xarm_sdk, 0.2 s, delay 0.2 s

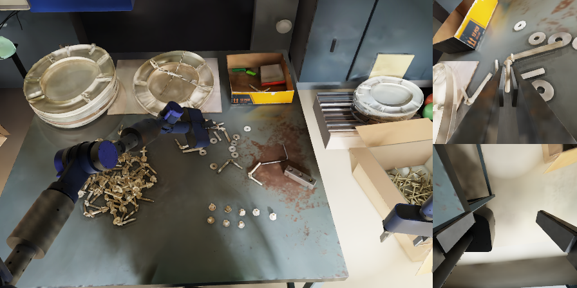R 420 -464 117, 1 1 -100, 1 -100 -1, 90. L 862 159 38, 60 -51 -62, -80 -40 -45, 7. Camera -71 23 1086, 63 9 -77, 13 -99 0
right.set_servo_cartesian([419.8, -464.2, 117.4, -179.6, -0.3, 0.3])
right.set_gripper_position(848)
left.set_servo_cartesian([861.9, 158.9, 37.6, -144.2, -40.1, -88.6])
left.set_gripper_position(63)

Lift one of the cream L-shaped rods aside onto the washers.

right.set_servo_cartesian([419.6, -464.1, 117.4, -179.6, -0.3, 0.3])
left.set_servo_cartesian([862.7, 159.0, 58.6, -143.8, -40.3, -88.7])
left.set_gripper_position(29)
